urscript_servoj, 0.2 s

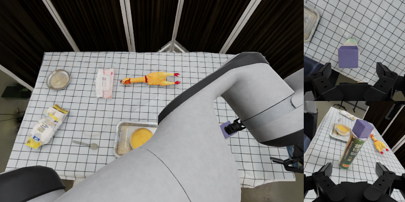R joints -19 15 -44 -130 45 79 130, 301 -459 215, 24 88 -41, 92 -7 39, 85. L joints -52 17 -6 -95 2 112 -133, 357 -291 301, 1 0 -100, 50 -87 0, 85. Camera 214 -1 836, 36 1 -93, 5 -100 1
servoj([-0.3256, 0.2652, -0.7761, -2.2627, 0.7832, 1.3756, 2.2692]) # right
rq_move(1) # right
servoj([-0.9008, 0.3027, -0.1072, -1.6539, 0.0428, 1.9588, -2.3232]) # left
rq_move(1) # left

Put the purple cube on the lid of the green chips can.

servoj([-0.8998, 0.2787, -0.1124, -1.6687, 0.0353, 1.9407, -2.3249]) # left
